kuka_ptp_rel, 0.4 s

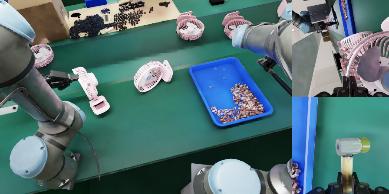R joints -98 -108 -110 -47 79 -37, 535 -572 97, 10 -20 -97, 45 -86 23, 16. L joints -19 -82 -139 -127 44 -86, 330 272 206, 44 -88 -17, 13 24 -96, 6. Camera -90 -110 776, 52 12 -85, 12 -99 -6

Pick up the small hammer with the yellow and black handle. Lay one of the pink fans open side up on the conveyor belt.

R: PTP_REL {A1 2.83, A2 5.58, A3 -1.28, A4 -14.74, A5 13.86, A6 -0.34}
R: GRIP(0.1)
L: PTP_REL {A1 -2.47, A2 -9.38, A3 2.07, A4 1.38, A5 -0.24, A6 -15.00}
L: GRIP(0.0)
